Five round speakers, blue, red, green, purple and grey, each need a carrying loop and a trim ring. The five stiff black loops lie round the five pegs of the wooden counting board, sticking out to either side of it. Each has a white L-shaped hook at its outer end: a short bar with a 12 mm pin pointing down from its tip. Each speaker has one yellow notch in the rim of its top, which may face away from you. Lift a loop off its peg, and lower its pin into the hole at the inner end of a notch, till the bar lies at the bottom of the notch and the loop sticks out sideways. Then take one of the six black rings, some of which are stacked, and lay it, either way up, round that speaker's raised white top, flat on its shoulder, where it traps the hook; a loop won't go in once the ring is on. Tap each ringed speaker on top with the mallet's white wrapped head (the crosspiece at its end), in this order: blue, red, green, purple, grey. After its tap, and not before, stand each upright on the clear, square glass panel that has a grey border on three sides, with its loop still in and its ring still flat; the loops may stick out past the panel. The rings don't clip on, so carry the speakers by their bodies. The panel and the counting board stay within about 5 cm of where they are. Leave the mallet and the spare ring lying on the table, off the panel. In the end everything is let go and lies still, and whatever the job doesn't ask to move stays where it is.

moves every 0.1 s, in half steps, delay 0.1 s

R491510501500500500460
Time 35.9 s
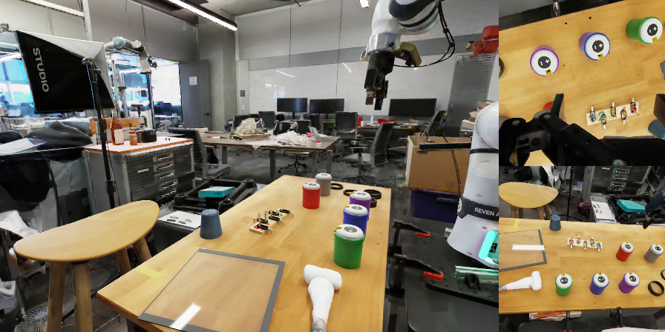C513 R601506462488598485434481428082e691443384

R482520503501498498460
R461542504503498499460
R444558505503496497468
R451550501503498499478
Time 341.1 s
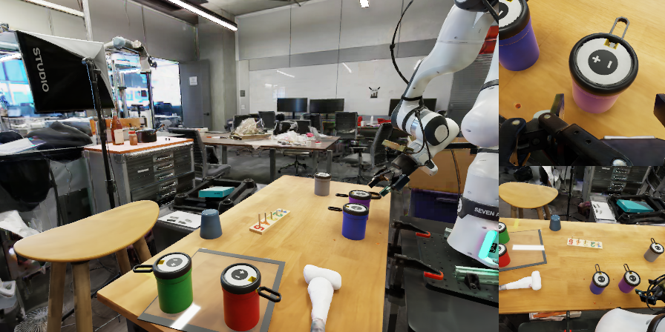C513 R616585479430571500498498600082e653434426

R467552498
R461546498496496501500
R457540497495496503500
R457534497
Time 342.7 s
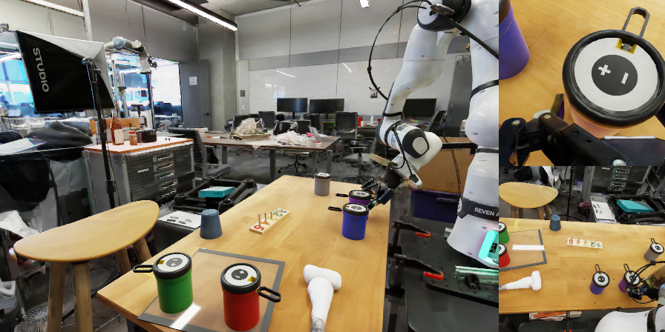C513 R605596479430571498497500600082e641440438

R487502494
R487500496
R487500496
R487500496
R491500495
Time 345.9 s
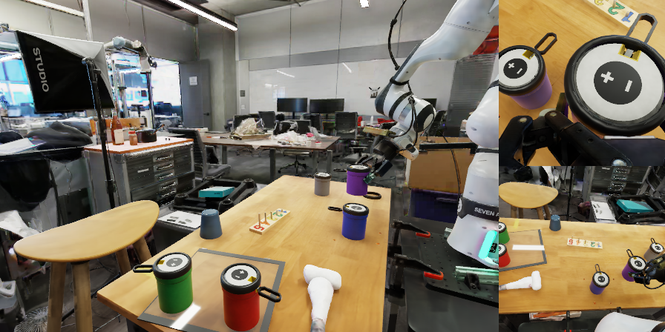C513 R595567473431571486480500598075e659431409

R442472440499478502490
R443478442499478502490
R440478445499478502490
R429478440499474504490
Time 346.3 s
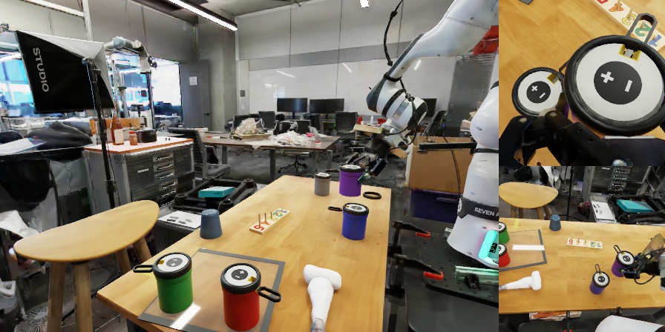C513 R587567465434572478469500595075e659431407

R439478453499480504490
R434478456499480504490
R427478458499480504490
R418480453499476504490
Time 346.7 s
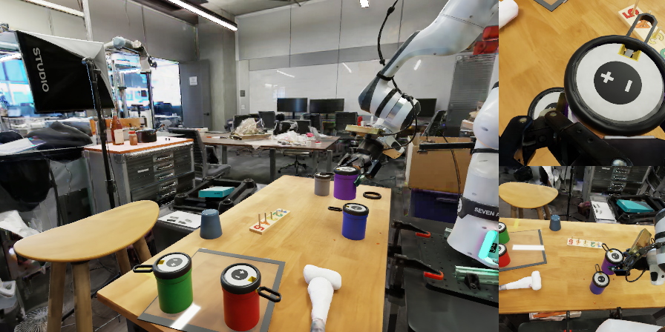C513 R579566456437572470457500590075e657431407

R430482463499482504490
R429486461499480504490
R427488460497480503490
R418490453497476503490
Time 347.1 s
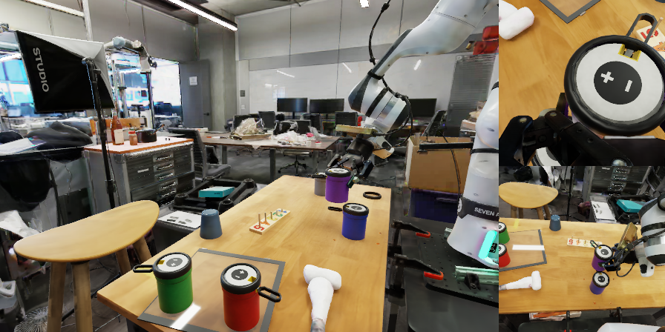C513 R570566449441572463447500585075e654431408

R430490463497480503490
R428496463499480504490
R425500459499478504490
R416504453499474504490
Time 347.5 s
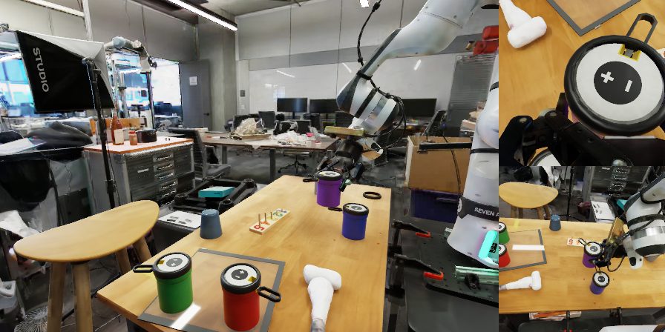C513 R561567442446572456437501578075e648432411

R430502463498478506490
R428504463498478506490
R424506461498476506490
R418506455498474506490
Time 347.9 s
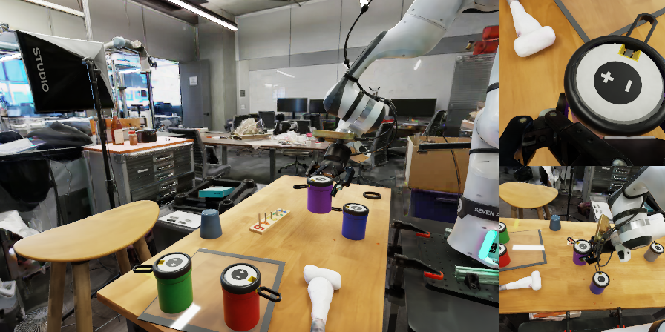C513 R551570433453572449427501569075e639434415

R429502465498478506490
R429504461498476506490
R427506460498474506490
R420506454499470504490
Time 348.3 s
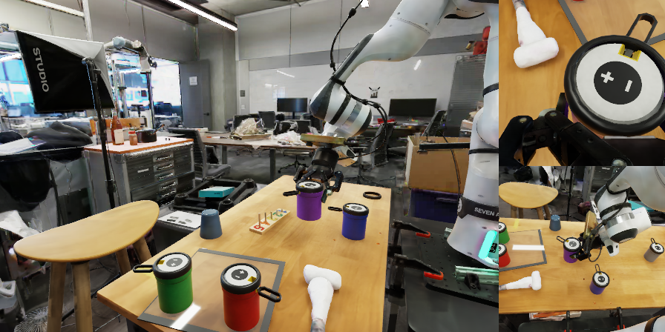C513 R541572426458572444420501560075e631436417

R434504464499476504490
R432506462499474502490
R431508459497472501490
R425508453497470501490
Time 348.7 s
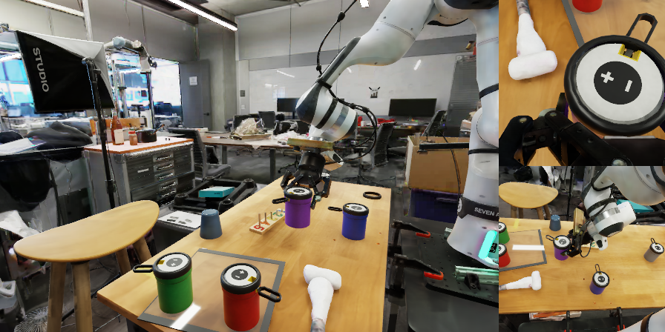C513 R532574419465571439413500549075e623439420

R436506463497476501490
R434508462498476499490
R431508459498474499490
R423508452499472497490
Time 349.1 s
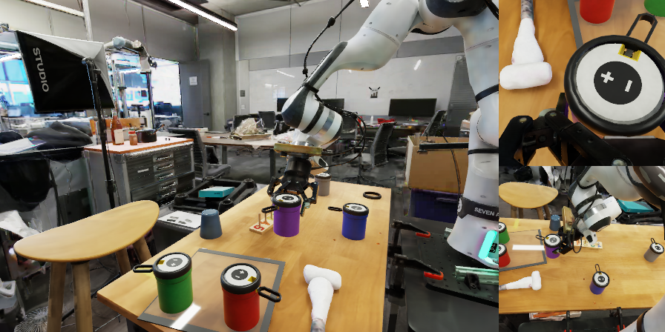C513 R524577413472571436408499539075e616443421

R436502463499478497490
R433504460499478497490
R431506459497476497490
R424508455497472497490
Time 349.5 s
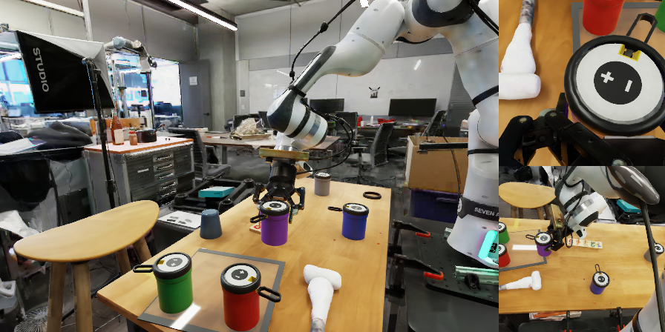C513 R514579404481571433404499526075e607449422

R436504465496478499490
R432508462499478497490
R429508459499476497490
R423508452499472497490
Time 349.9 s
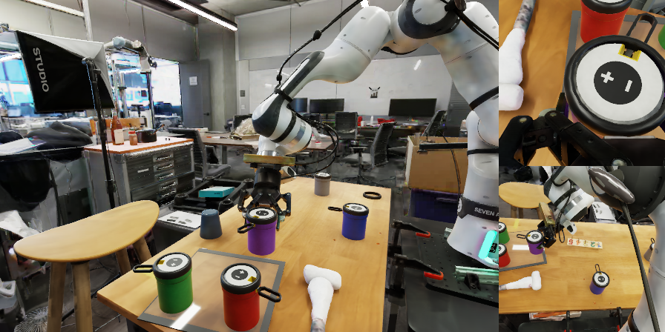C513 R506582398488571431401499516075e600455422

R434504462499478497490
R432508462499476497490
R430510461499474497490
R430508463499476497490
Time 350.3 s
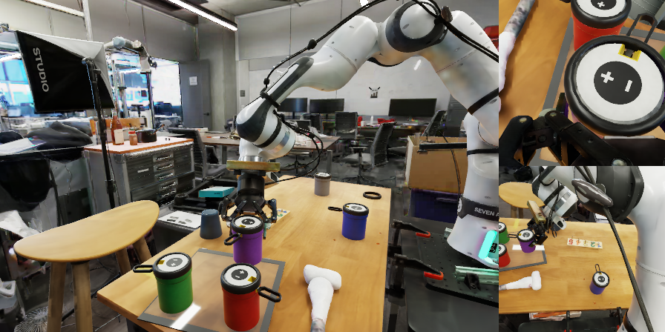C513 R498584391496571430400499504075e593463421

R428514463499476497490
R433516466499478496490
R441516473499480496490
R453520483499484496490
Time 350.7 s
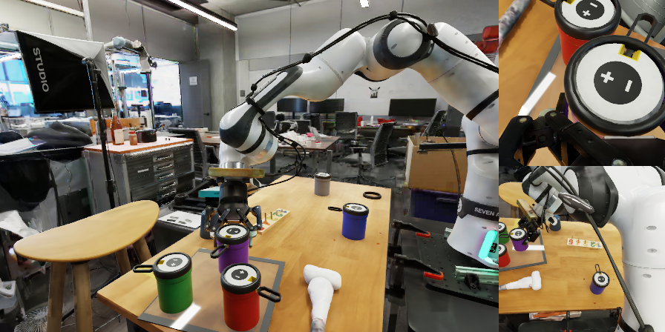C513 R489587384504571430400499492075e586473420

R464522493499486496490
R473520498501490498490
R480516504501494498490
R486512504
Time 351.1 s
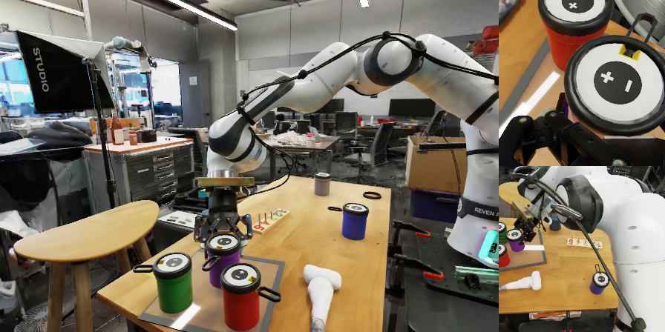C513 R485592382508571430401499488075e582480420

R490502505
R494500505
R494500505
R496502505
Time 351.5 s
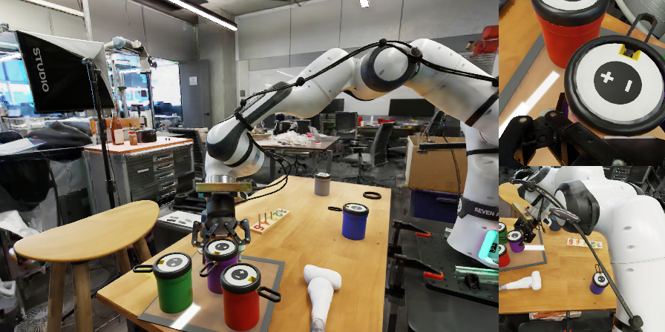C513 R485594382508571430401499488075e581483420

R496504505
R496502505
R496500505
R498500506
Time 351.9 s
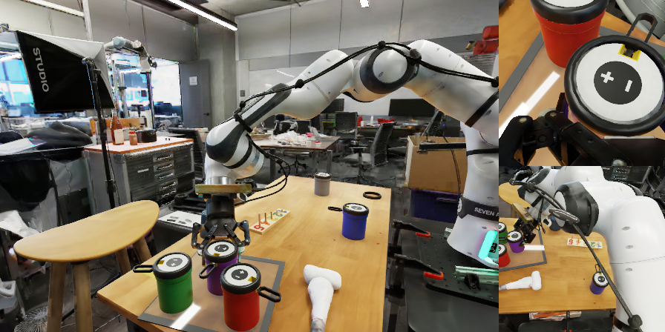C513 R484595382508570429401499488075e580484420

R498500506
R498500506
R498500506
R498500506
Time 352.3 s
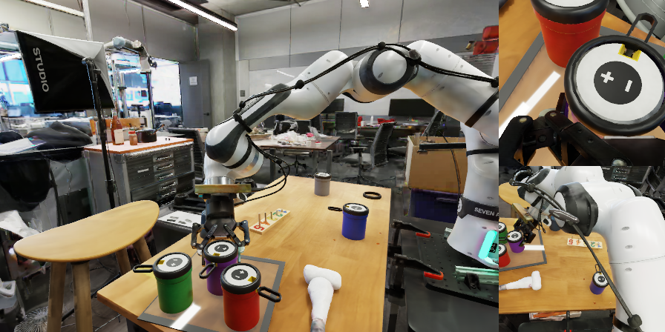C513 R484595382509571430401499486075e580485420

R499500504
hold
hold
hold
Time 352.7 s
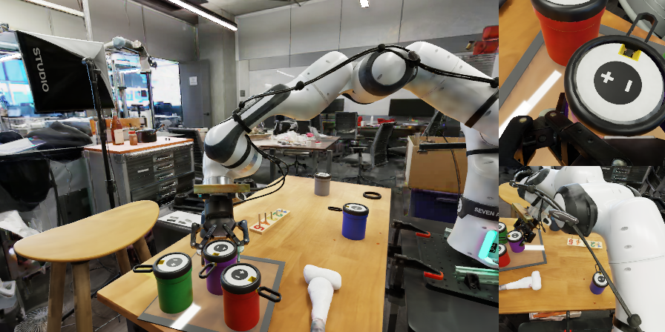C513 R484595382509571430401500486075e580485420

hold
R501500503501500498514
R501500503500500500507
R502500501500500500508
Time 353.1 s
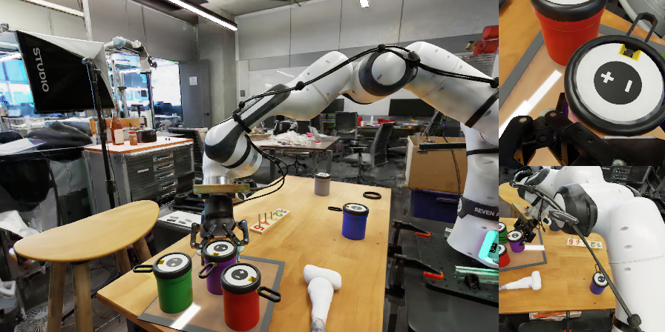C513 R484595382509571430401500486080e580485420

hold
R504502499
R504502499
R504502499
R504502501
R504502501
R504502501
R504502501
R503496511
R499490523
R496472545
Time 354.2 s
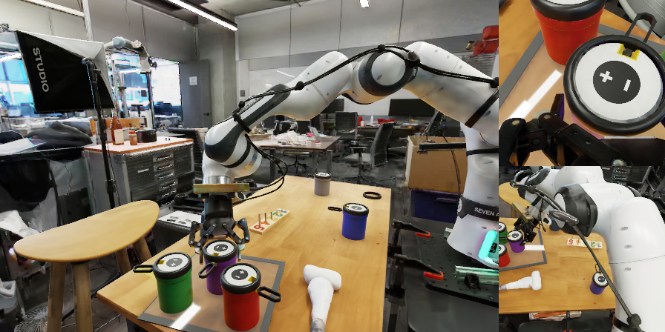C513 R484595384510571430401500487082e580485421

R493456563
R493426582500502500500
R496404593502506501500
R515416593502512501500
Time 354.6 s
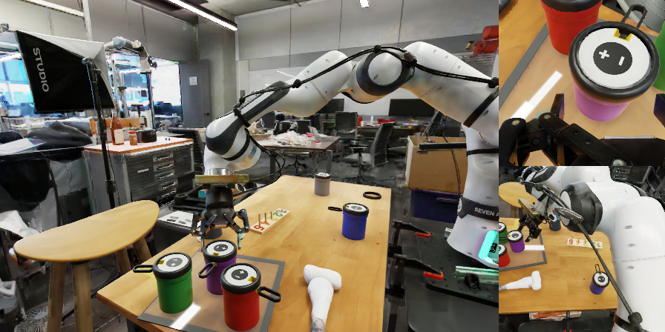C513 R483586396508570429401500489082e583482425

R535438589504518501500
R555462578503520499500
R551478550500516500500
R553486546501518503500
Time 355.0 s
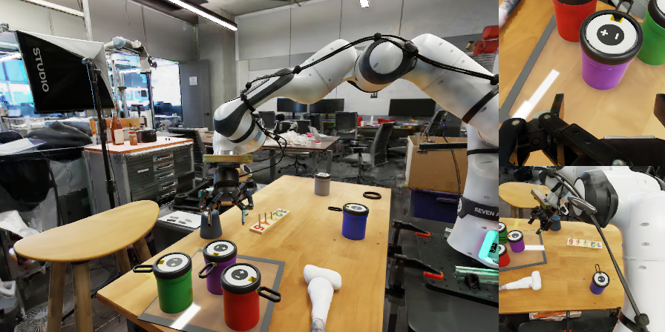C513 R488581408504570429400502496082e587476429

R554490549503520505500
R561490559502522507500
R550488547502518507500
R553486552502520507500
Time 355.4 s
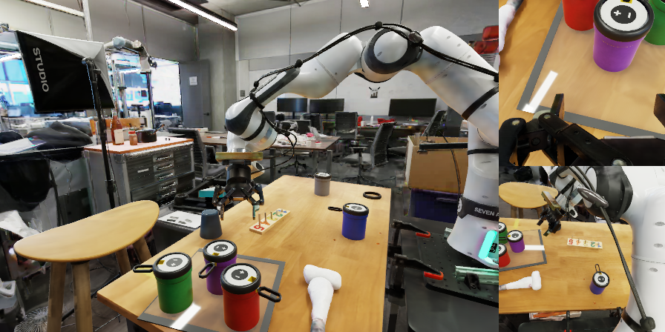C513 R495581416499570429400504505082e591469431

R553486557502520507500
R560486563504522508500
R548486549504518508500
R551486552503520509500
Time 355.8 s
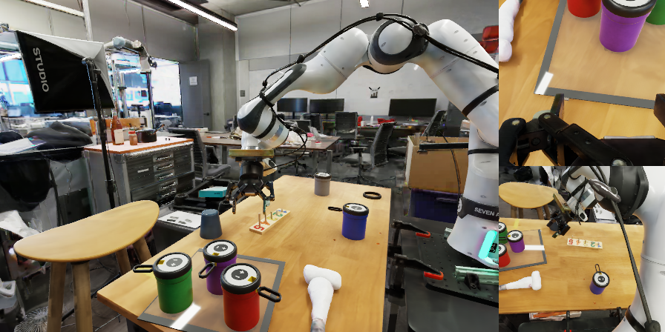C513 R503580426491570429401504516082e597463434

R552486554503520509500
R557488564504522508500
R547488551504518508500
R548486555504518508500
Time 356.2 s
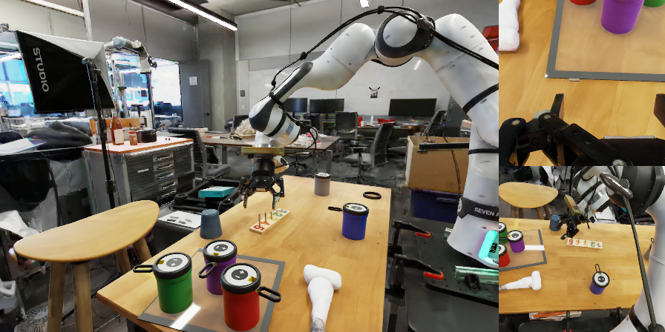C513 R510580434486570430403504524082e602459435

R549486557504520508500
R555486566506522508500
R543488551506518508500
R546486552506520508500
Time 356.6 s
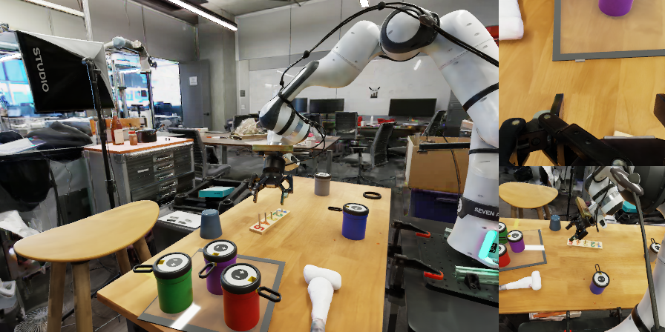C513 R517580443479570432406504533082e606456437

R547486557504520508500
R553488565504522508500
R542488553506518508500
R545488556506520508500
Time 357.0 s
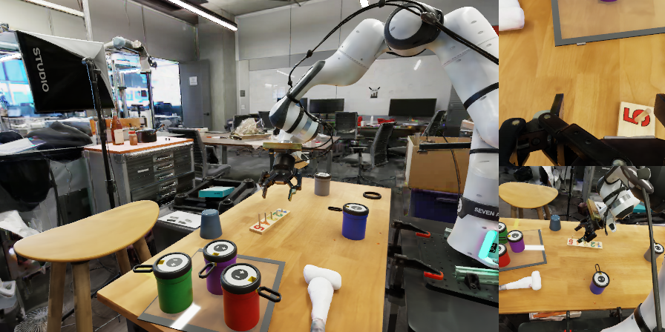C513 R525580453472570434410504542082e611453438

R546488559506520506500
R552486567506522506500
R540486553506518506500
R543486556506520508500
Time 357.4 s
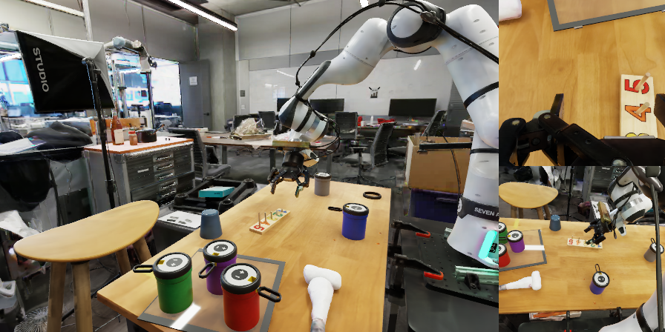C513 R532579462467570437414504551082e615451440

R545488558506520508500
R552488569506522506500
R541488555506518506500
R543488558506520506500
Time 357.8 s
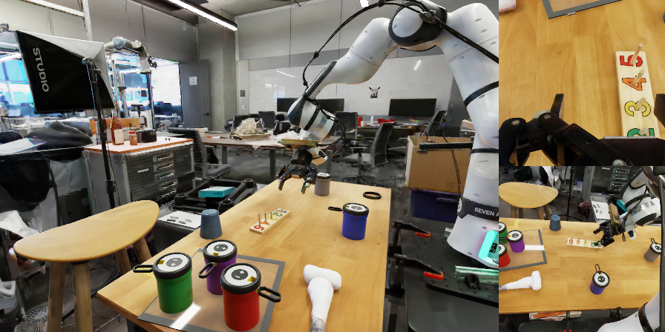C513 R539579471461570440418504558082e618450441

R544486560506520506500
R550488568506522506500
R539488554506518506500
R543488558506518506500
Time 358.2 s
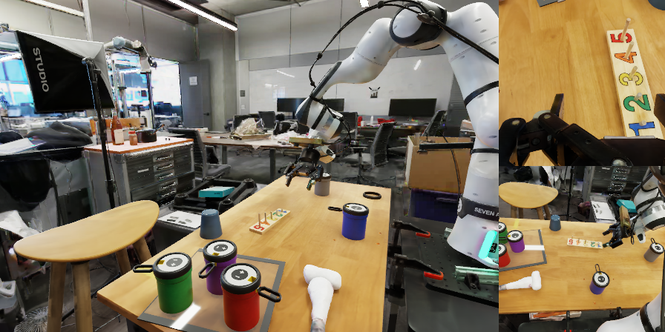C513 R546579480456571445424504565082e621449443

R544486560506520506500
R550486568506522506500
R539486554506518506500
R543486556506518506500
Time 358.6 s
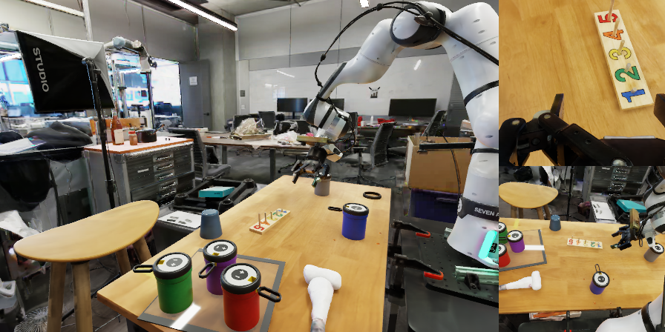C513 R553579489451571449431504572082e623449444

R545484558506520506500
R550484568506522506500
R539484554506516506500
R541484557506518506500
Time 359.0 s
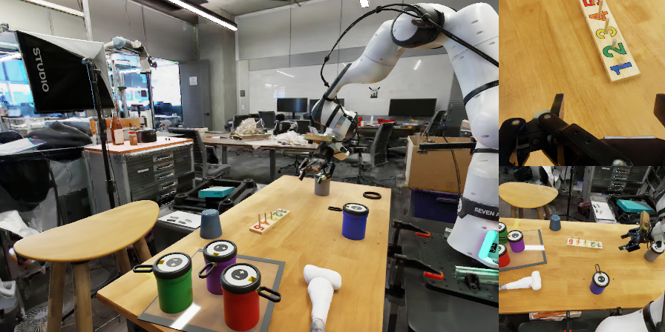C513 R561579498447572455438504579082e626449446

R541484561504518508500
R547484569504522508500
R536484558505516506500
R537486562505516506500
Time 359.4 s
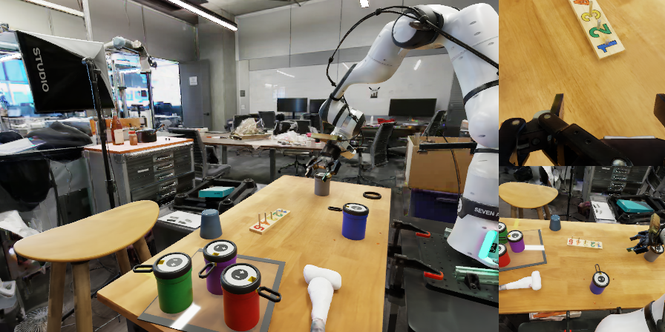C513 R568578506442572461446503584082e629449448

R537486568505518506500
R542486578505520506500
R531488567505516506500
R535492570503518505500
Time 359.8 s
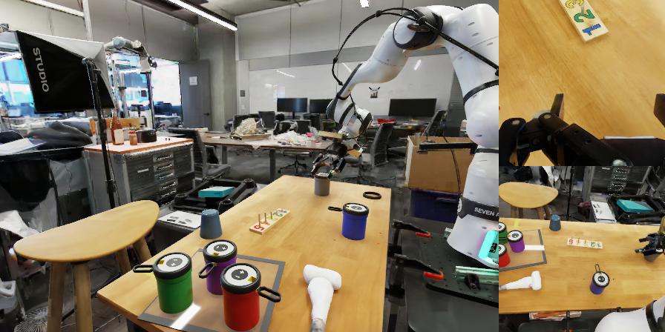C513 R576577515439572467454502589082e631449450

R537496577503520505500
R542498585501522504500
R532498571501518504500
R535498574501518504500
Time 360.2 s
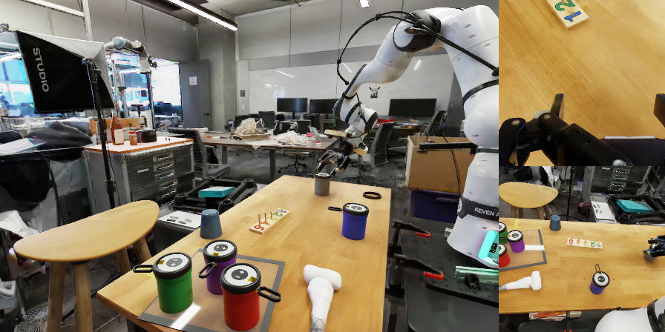C513 R583576524436571473462501593082e633450452

R536498579501520503500
R544498587501522503500
R531498573501518503500
R532500571501518503500
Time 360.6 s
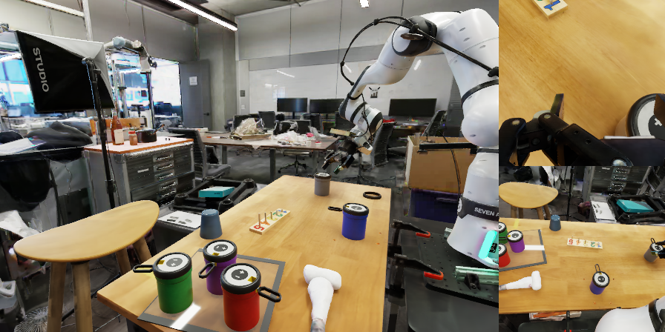C513 R590576533433571479471501596082e635452455

R529504568501516503500
R527506567501516503500
R526506563501514503500
R519504552501512503500
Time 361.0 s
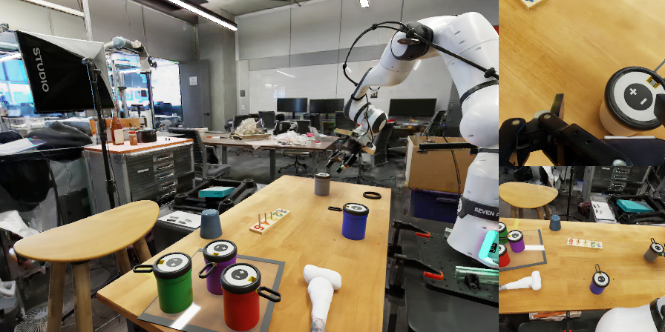C513 R596577541432572484478501598082e636454458

R515504547501510503500
R510504541501510503500
R507506538501508503500
R506506535501508503500
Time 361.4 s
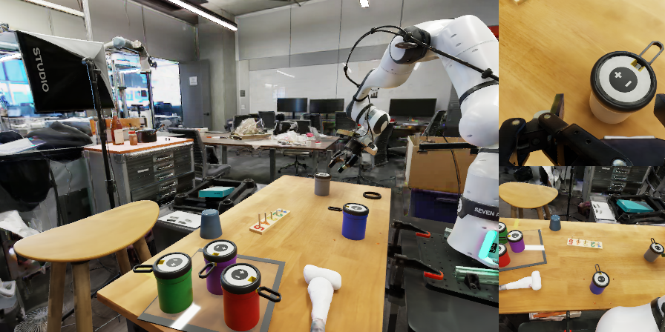C513 R598578544431572487482501598082e637455460

R506506535501508503500
R508506534501508503500
R508504534501508503500
R505502531501506503500
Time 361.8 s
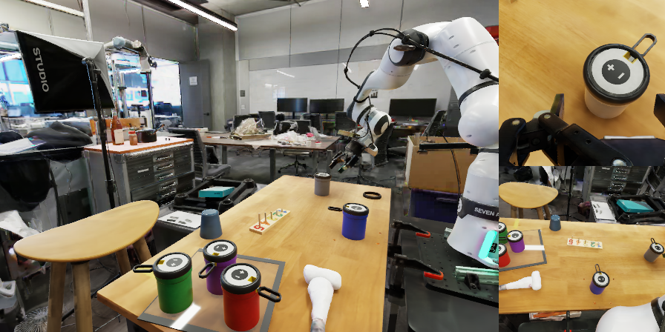C513 R600580546431571488484501599082e637457461

R500500525
R497498522
R496498520
R496498520
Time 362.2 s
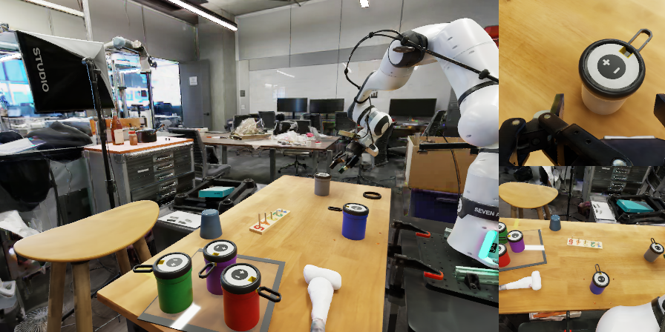C513 R600580547431571488485501599082e637457462

R496496518
R497498516
R499500510
R500500506
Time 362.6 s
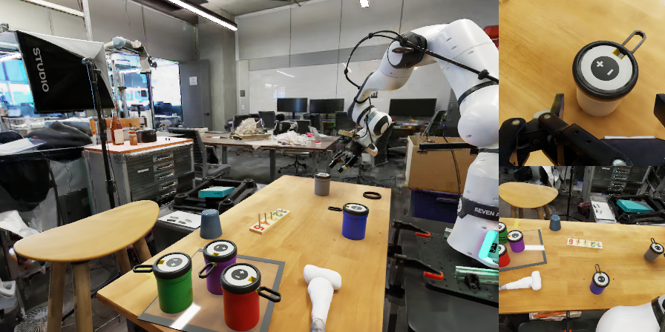C513 R600579549430571490486500599082e637458462

hold
hold
hold
hold
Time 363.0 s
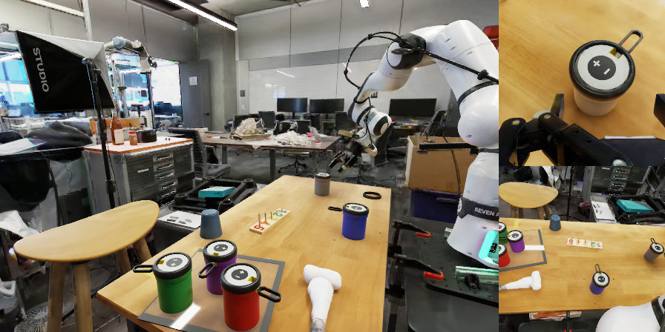C513 R600580549430571490486500599082e637459463

R497510497
R494522498
R492536498
R490546499
R485552500
R481554500
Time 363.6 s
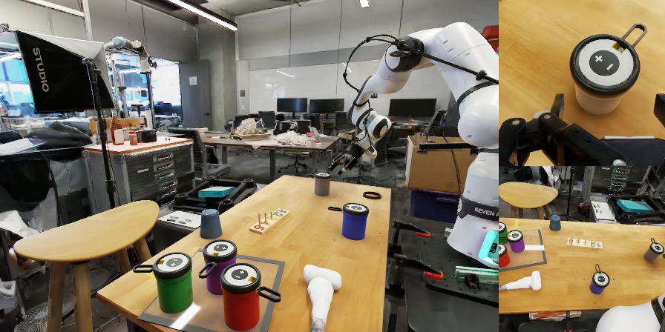C513 R599584549430570489487503599082e636461465

R472552502506496500500
R468548502507498498500
R466544502507498498500
R468538502508498496500
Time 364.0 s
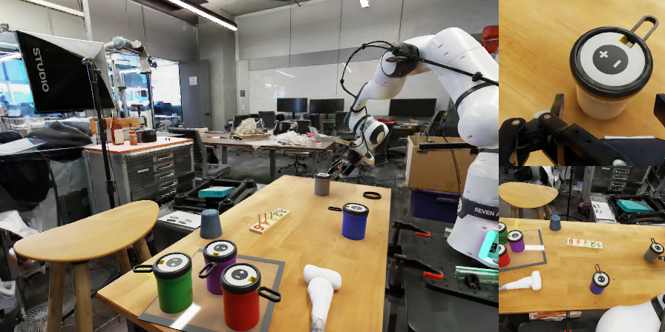C513 R595591548429569488487503599082e634464467

R476528503508498496500
R480522504508498496500
R484518503508498496500
R484516503508498496500
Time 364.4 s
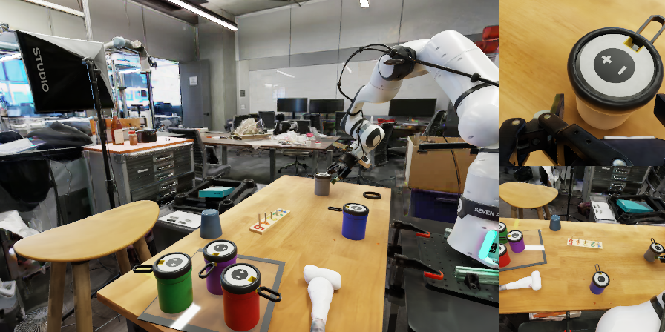C513 R592593548429569488487503599082e633466468

R482516503508498496500
R480514502508498496500
R481514500508498496500
R481514500508500496500
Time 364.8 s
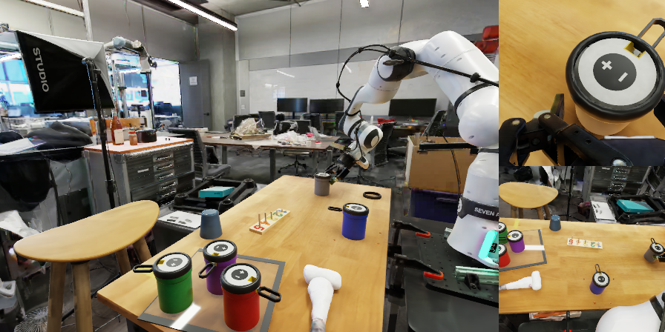C513 R590594548429569488486503599082e632467468

R481514500507500498500
R485514500505500497500
R491512501506498495500
R495512503506498495500
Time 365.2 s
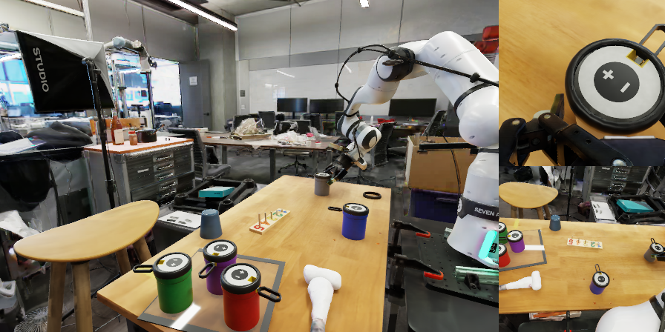C513 R588595547429569488486503599082e631467468

R497510503508498496500
R497510501506498495500
R497510501506500495500
R496508499505498497500
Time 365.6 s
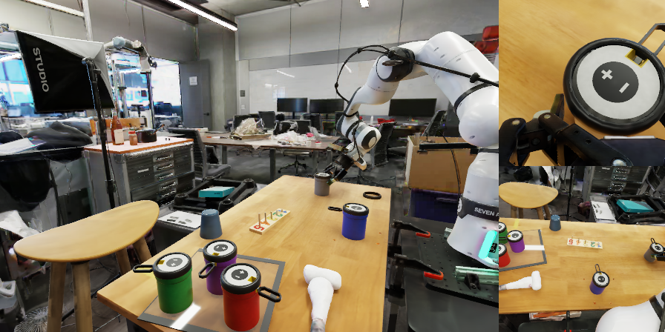C513 R588595548429570489487502599082e631467468

R499506497
R501502498
R503500499
hold
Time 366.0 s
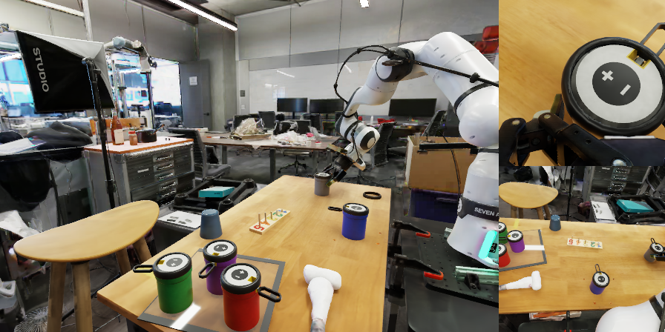C513 R587596548430571490486500599082e631467468

hold
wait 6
R501498496500502500460
R501498496500502500460
R501498498500502500460
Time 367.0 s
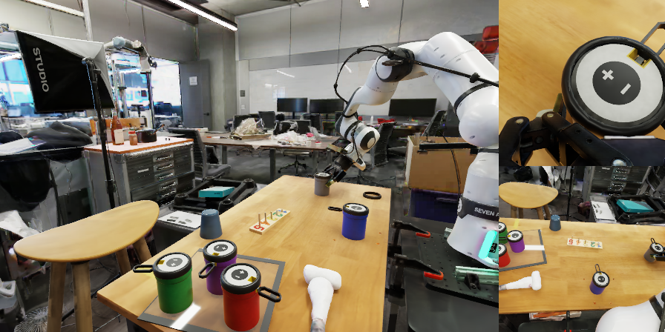C513 R587596548430571490486500599075e631467468

R501498498500500500460
R501498498500500500460
R501498498500500500460
hold
